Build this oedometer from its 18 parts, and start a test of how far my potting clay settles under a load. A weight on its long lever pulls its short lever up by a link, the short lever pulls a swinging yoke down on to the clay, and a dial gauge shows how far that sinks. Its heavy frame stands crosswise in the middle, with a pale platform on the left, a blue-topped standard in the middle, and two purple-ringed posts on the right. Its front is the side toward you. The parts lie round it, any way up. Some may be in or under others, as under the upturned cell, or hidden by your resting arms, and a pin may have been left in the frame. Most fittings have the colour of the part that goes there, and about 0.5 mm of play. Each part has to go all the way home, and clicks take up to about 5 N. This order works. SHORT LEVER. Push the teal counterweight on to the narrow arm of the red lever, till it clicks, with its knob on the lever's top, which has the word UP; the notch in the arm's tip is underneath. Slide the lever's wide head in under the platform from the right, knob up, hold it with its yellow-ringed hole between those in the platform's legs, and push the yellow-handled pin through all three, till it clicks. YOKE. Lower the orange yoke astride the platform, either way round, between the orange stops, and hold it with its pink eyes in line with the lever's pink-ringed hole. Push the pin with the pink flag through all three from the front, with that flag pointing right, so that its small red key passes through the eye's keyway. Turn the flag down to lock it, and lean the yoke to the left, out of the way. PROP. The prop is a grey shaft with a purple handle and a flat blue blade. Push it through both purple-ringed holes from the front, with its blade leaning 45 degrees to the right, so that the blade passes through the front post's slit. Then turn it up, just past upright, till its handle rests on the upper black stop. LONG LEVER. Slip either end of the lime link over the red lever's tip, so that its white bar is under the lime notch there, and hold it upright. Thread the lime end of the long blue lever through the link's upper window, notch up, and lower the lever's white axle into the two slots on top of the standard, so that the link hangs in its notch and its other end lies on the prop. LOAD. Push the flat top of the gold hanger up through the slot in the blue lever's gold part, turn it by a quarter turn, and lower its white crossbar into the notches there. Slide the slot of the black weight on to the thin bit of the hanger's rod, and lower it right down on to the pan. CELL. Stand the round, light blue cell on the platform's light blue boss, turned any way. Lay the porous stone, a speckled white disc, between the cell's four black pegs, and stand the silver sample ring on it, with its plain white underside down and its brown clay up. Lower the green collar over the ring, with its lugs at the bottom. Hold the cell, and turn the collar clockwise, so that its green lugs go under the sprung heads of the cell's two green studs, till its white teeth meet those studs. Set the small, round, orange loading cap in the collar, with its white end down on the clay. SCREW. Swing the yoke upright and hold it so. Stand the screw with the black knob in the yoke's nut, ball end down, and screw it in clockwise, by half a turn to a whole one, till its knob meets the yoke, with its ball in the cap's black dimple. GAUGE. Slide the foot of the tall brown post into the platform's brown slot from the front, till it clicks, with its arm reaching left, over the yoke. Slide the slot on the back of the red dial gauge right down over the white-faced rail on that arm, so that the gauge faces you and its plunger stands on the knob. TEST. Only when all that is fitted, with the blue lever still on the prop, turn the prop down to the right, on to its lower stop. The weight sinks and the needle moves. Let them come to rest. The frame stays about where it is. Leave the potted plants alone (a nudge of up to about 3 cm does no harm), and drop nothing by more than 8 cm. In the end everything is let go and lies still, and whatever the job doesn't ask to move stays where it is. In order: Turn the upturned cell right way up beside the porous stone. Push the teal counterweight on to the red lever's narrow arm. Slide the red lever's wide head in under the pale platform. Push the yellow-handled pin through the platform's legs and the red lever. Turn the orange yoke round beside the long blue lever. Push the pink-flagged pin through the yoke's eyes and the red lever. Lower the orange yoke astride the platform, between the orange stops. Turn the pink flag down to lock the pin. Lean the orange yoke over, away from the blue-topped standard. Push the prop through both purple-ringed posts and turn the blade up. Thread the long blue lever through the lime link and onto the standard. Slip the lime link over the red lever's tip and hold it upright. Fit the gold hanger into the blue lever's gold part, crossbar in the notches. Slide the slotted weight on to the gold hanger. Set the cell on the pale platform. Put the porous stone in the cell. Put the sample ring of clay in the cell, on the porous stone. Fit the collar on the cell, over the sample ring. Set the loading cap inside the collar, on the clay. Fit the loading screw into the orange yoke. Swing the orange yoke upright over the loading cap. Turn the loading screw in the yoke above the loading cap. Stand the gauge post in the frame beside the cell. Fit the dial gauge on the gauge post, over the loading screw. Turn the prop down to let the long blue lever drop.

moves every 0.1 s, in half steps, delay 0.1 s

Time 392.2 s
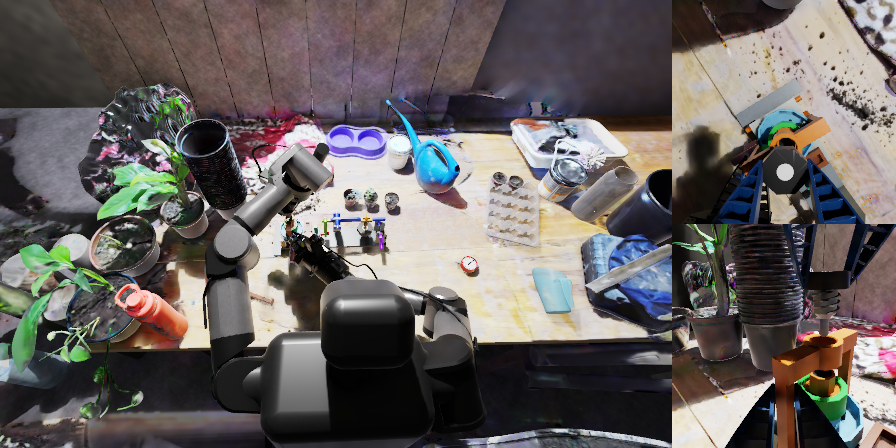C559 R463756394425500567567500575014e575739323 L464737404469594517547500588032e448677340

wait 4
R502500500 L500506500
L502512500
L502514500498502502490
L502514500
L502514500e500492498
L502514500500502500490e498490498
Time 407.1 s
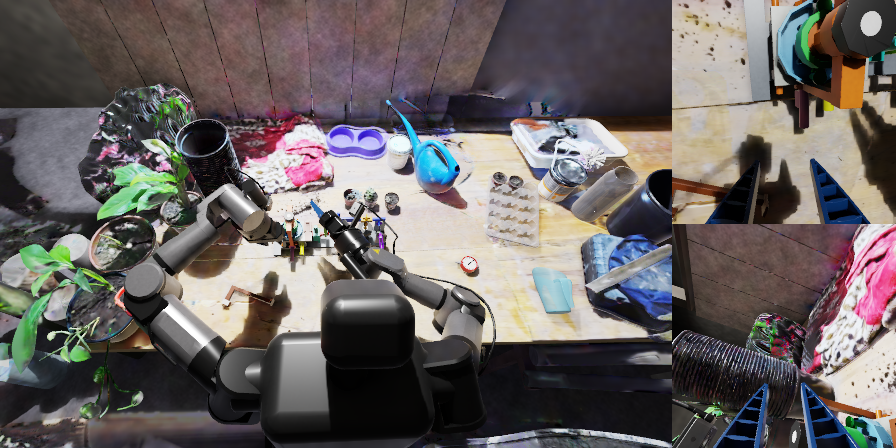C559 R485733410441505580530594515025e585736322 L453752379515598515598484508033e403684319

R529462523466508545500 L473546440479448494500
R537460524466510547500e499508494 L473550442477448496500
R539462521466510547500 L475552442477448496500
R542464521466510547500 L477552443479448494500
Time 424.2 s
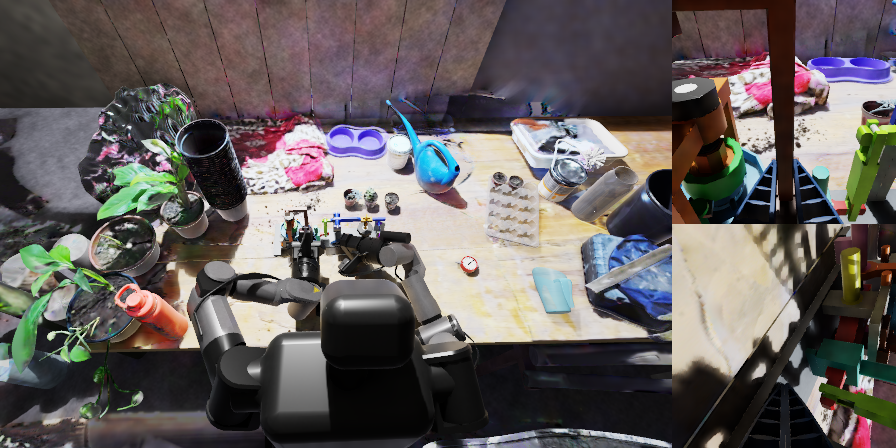C559 R499784399427556539451417526000e575749310 L478761404496516599600500505012e425715331

R506520491
R506520491
R504520491
R504520491
R506520491
R506520491
R504520491
R504520489 L498500502504500501490
R504520489 L499500504508500501490
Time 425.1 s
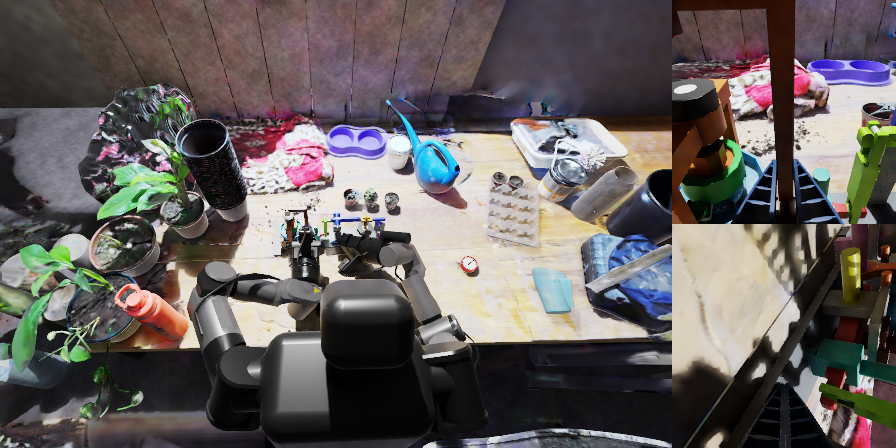C559 R499784399427556539451417526000e575749310 L478761404496514599600500504012e425716330

R504520489 L499500508508500501490
R504520489 L498500509506500501490
R504520489 L498500509506500501490
R504520489 L500500510506500501490e499518492
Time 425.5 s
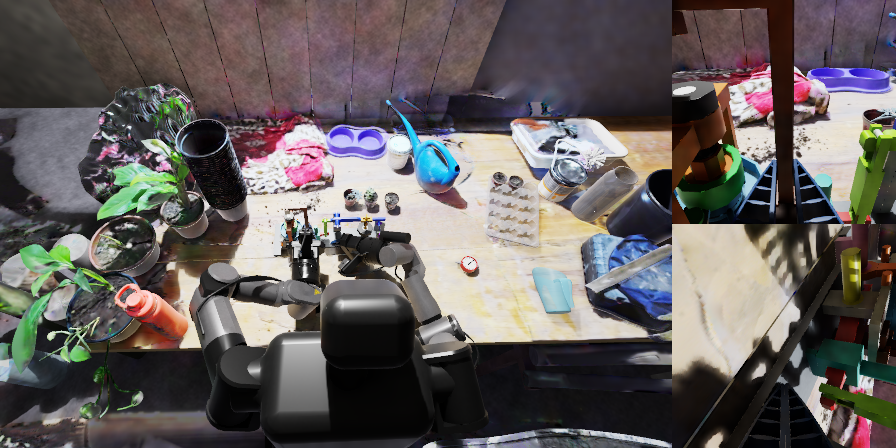C559 R499784399427556539451417526000e575749310 L478761405496510599600500504012e426718330

R504520489 L500500510506500501490e498520490
R504520489e512498500 L499500508506500499490
R504520489e512498500 L499500508506500501490
R506520489 L499500508508500501490
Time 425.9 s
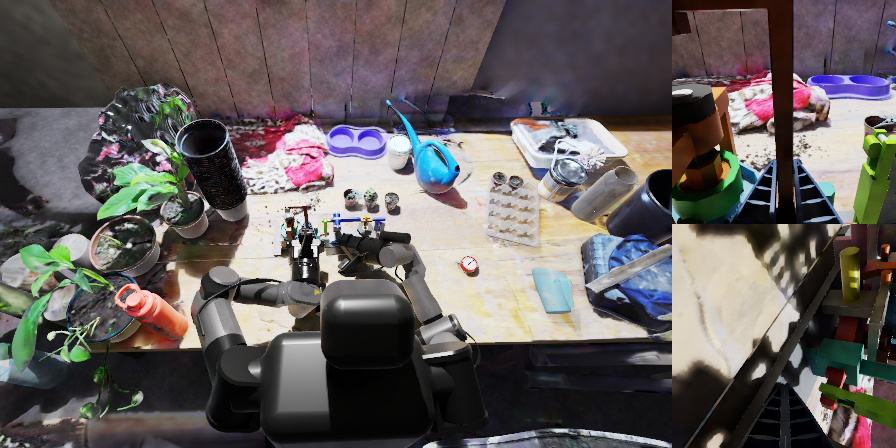C559 R499784399427556540451417526000e576749310 L478761407496505600600500504012e426721329

R504520489 L499500506508500501490
R504520489 L499500506506500501490
R504520489 L499500508506500501490
R504520489 L499500508508500501490
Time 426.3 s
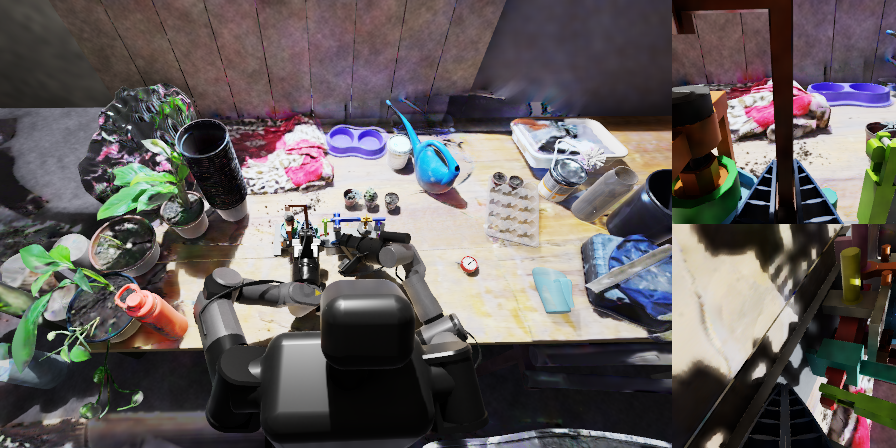C559 R499784399427556540451417526000e576749310 L478761409496500600600500504012e428722329

R504520489 L499500508508500501490e502518491
R504520489 L499500506506500501490e500518490
R504520489 L499500504
R504520489
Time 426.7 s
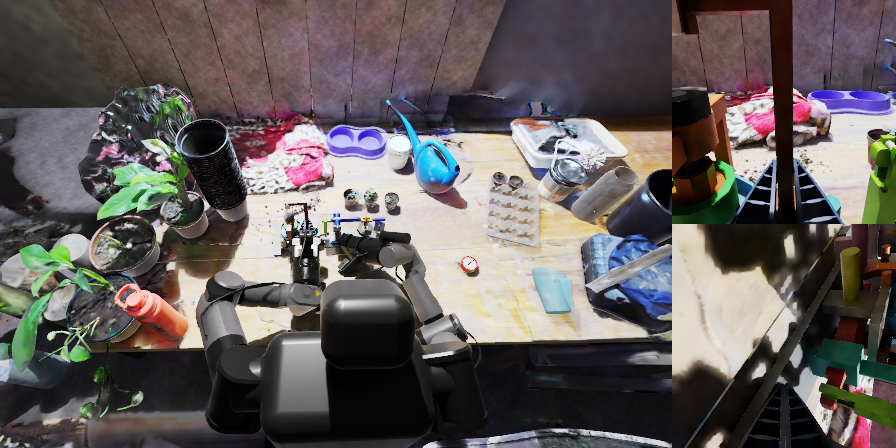C559 R499784399427556540451417526000e576749310 L478761410496496600600500504012e428725328

R504520489
R504520489
R504520489
R504520489
R504520489
R504520489
R504512491 L500500500500500500514
R503502493 L500500500500500500507
R505494495 L500502490
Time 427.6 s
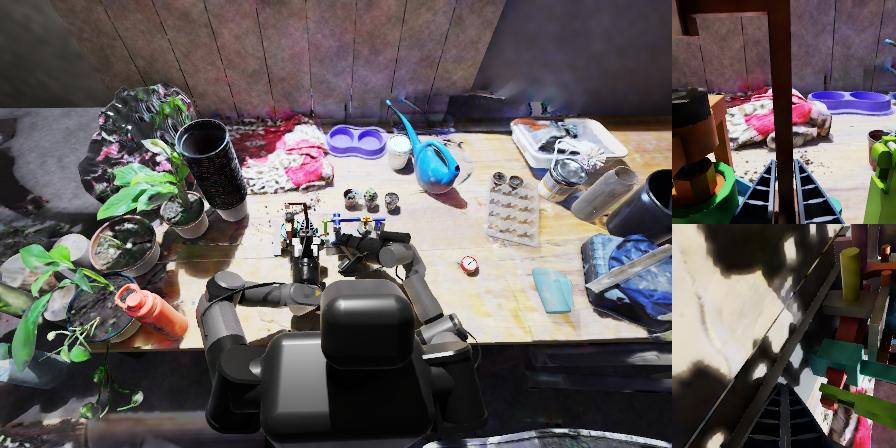C559 R499784399427556539450417527000e577749310 L478761410496495600600500504017e428725327

R504486499 L502502479
R526468489 L503506463
R549454477 L503506453
R562458472518488487500 L502456467492496489500e473500487
